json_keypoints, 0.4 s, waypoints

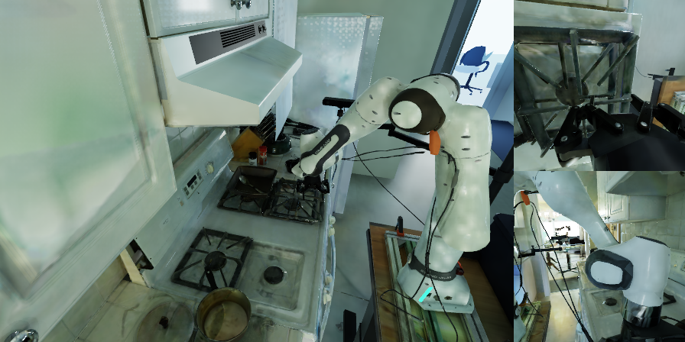R 397 -300 38, -16 -1 -99, -99 -3 16, 84. Camera 392 683 803, 23 -81 -54, -96 -27 0
{"arm": {"points": [415.9, -298.6, 156.3, 448.4, -298.2, 29.6, 345.6, -300.8, 46.1]}}

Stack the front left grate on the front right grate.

{"arm": {"points": [417.6, -298.6, 157.5, 452.3, -298.2, 30.4, 345.1, -300.9, 47.5]}}
